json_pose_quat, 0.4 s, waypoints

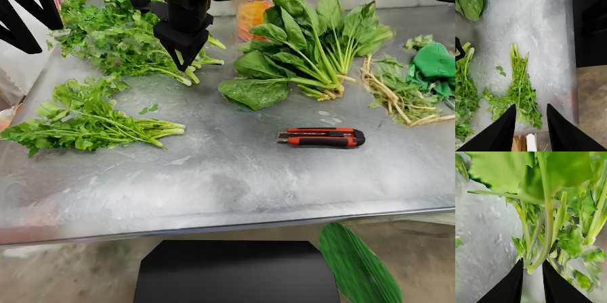R 600 120 40, 9 20 -97, 91 -42 0, 21. L 405 197 219, -1 -16 -99, -100 9 0, 35. Base. Camera 220 24 318, 50 1 -86, 1 -100 0
{"right": {"position": [0.600, 0.120, 0.040], "rotation": [0.060, -0.838, -0.534, -0.095], "gripper": 0.021}, "left": {"position": [0.405, 0.197, 0.219], "rotation": [0.059, 0.671, -0.737, 0.057], "gripper": 0.035}, "base": [0.000, 0.000, 0.000]}

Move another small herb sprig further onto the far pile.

{"right": {"position": [0.600, 0.119, 0.040], "rotation": [0.060, -0.840, -0.530, -0.095], "gripper": 0.022}, "left": {"position": [0.407, 0.197, 0.219], "rotation": [0.053, 0.674, -0.735, 0.060], "gripper": 0.036}}
